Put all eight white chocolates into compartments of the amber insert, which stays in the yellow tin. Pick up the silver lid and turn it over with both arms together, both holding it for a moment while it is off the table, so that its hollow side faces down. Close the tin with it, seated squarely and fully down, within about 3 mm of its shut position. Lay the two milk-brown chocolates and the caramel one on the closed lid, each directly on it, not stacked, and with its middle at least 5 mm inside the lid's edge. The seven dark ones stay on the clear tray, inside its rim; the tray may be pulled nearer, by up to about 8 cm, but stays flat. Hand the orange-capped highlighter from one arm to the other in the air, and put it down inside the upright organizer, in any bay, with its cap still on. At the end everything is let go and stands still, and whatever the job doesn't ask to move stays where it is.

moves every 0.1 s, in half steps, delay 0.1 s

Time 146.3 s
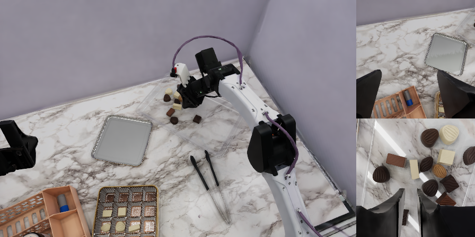C558 R508676382435573521536505593017 L416606310487543589599500515087

R494492506505496504500
R496494505
R499496502
R500500500
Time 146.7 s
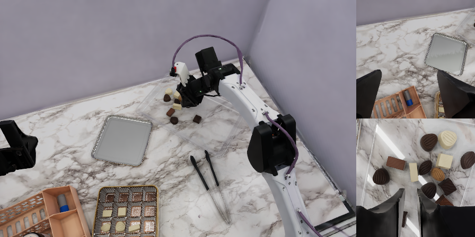C558 R507674382433571521534504594017 L416606310487543589599500515087

hold
R503504499
R503504499
R503504499
R503504499
R503504499
R503504499
R503504499
R503504499
R503504499
R503504499
R503504499
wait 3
R493514502500502500512
